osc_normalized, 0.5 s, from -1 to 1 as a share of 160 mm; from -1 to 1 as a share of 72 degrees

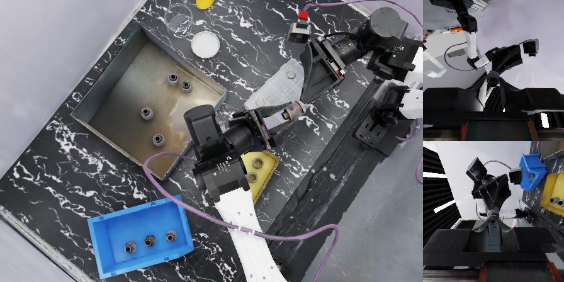R 233 -96 333, 37 93 1, -6 4 -100, 18. L 241 -46 330, -31 -88 -36, 86 -42 30, 32. Camera 274 166 1027, 8 -11 -99, -80 -59 0

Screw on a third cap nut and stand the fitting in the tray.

[-0.013, -0.002, -0.005, 0.041, 0.092, 0.011, 1.00, 0.003, 0.002, 0.003, -0.001, 0.004, 0.006, 1.00]
